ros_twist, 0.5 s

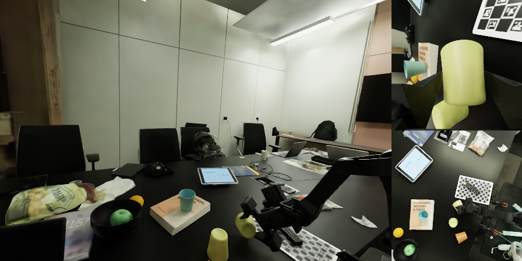R 391 67 69, 73 15 -66, -57 -39 -72, 65. Camera -30 534 518, 89 -44 -13, -44 -90 6

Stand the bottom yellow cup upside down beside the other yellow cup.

twist: {linear: {x: 0.031, y: 0.070, z: 0.007}, angular: {x: 1.51, y: 0.46, z: -1.17}}
gripper: {position: 0.044}
